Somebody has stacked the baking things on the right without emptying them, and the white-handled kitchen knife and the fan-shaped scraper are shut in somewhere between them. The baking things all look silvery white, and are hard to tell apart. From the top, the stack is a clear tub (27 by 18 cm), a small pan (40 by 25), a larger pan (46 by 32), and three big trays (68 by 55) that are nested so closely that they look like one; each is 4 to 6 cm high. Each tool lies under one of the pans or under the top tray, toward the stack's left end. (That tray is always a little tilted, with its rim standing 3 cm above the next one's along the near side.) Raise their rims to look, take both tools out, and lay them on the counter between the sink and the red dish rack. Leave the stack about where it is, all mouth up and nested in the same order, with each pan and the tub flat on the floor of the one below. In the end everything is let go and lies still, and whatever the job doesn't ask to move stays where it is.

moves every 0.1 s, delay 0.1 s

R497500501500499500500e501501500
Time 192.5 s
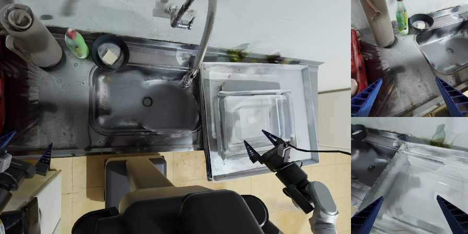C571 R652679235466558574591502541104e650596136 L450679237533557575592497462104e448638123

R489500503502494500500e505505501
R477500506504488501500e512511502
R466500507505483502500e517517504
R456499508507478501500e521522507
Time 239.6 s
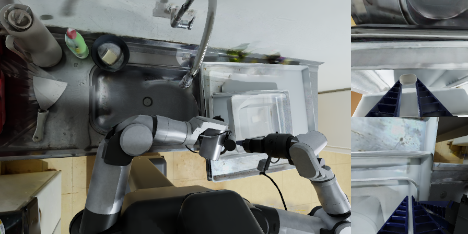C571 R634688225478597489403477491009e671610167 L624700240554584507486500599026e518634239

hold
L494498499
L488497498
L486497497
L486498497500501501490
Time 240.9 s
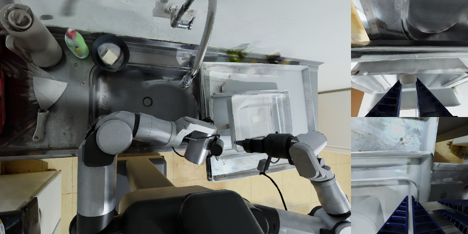C571 R634688225478597489403477491009e671610167 L610696239553584507487500599026e505630242

L487498498
L487498498
L487497497
L486496497
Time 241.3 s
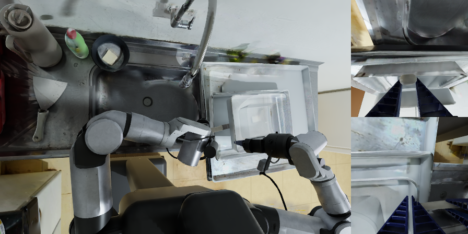C571 R634688225478597489403477491009e671610167 L605695238553584507487500599026e500629242

L486496498
L486497498
L486497497
L486496497
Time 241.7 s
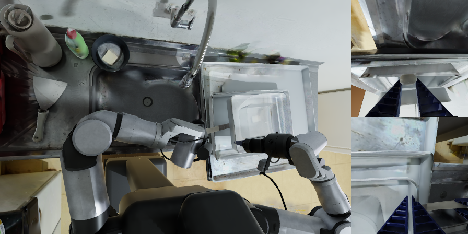C571 R634688225478597489403477491009e671610167 L599694237553584507487500599026e494628242

L490497498
L490498498
L488498497
L486498497
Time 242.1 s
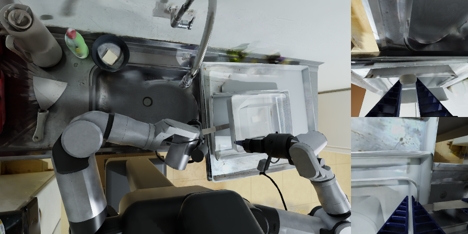C571 R634688225478597489403477491009e671610167 L594693237553584507487500599026e489627241

L486498497
L485498497
L486497497
L486497497
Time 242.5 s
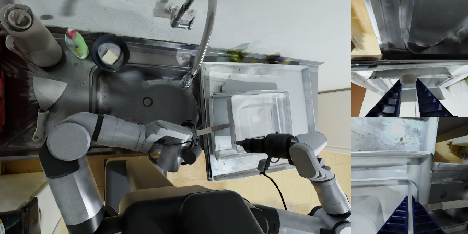C571 R634688225478597489403477491009e671610167 L588692236553584507487500599026e484626240

L490498498
L489499498500501499490
L487499497
L486499497
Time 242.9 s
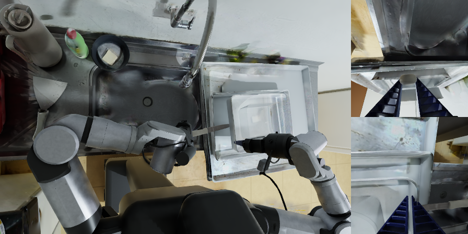C571 R634688225478597489403477491009e671610167 L583691235554584507487500599026e478625239

L487499496500500499490
L486499497
L486499497
L486498497500500499490
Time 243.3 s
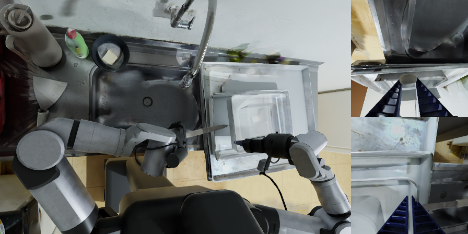C571 R634688225478597489403477491009e671610167 L577691235554584507487500599026e471625237

L490499497
L490499497500500499490
L488498498500501498490
L486498498
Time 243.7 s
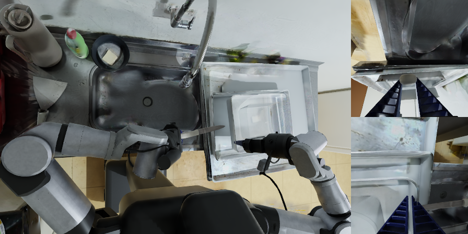C571 R634688225478597489403477491009e671610167 L572690234555583507487500599026e466625234

L487498497500500498490
L488497497
L488498497500500498490
L490498498
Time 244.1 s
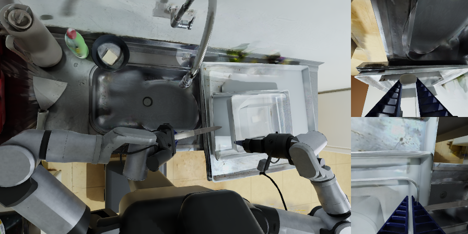C571 R634688225478597489403477491009e671610167 L567689233557582508487499599026e459625230

L491499497
L494498498
L494498498500500498490
L494499499
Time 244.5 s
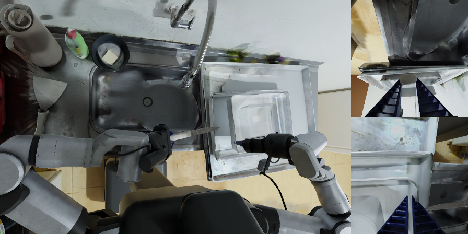C571 R634688225478597489403477491009e671610167 L563689233558581508487500599026e454624227

L493500498
L494499498
L495499499500500498490
L496499499
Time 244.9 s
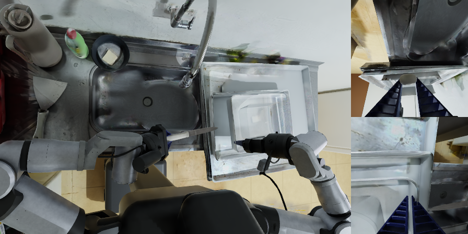C571 R634688225478597489403477491009e671610167 L561688232559580508487500599026e451624224

L496499499
L497499499
L497499499
L497499498
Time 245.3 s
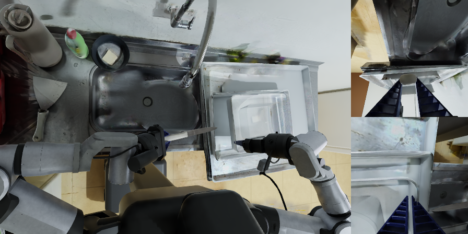C571 R634688225478597489403477491009e671610167 L559688232560579508487500599026e449624222

L497499499
L498499499500500499490
L498499499
L497500499500500499490
